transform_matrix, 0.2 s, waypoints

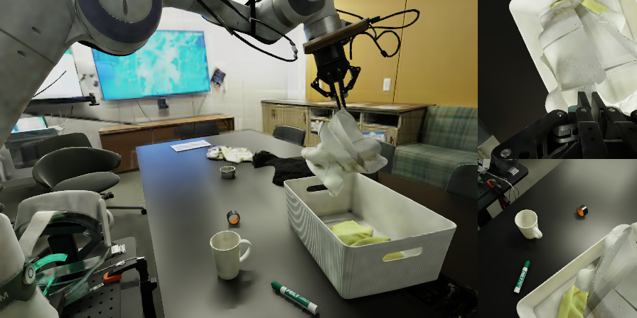R 788 84 438, 21 -19 -96, -76 59 -29, 9. Camera 278 -429 508, 34 89 -30, 93 -37 -6
matrix: -0.616 -0.758 0.212 0.788 -0.787 0.585 -0.195 0.084 0.023 -0.287 -0.958 0.438; gripper: 0.009

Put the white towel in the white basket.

matrix: -0.604 -0.765 0.223 0.794 -0.797 0.570 -0.203 0.079 0.028 -0.300 -0.953 0.438; gripper: 0.000
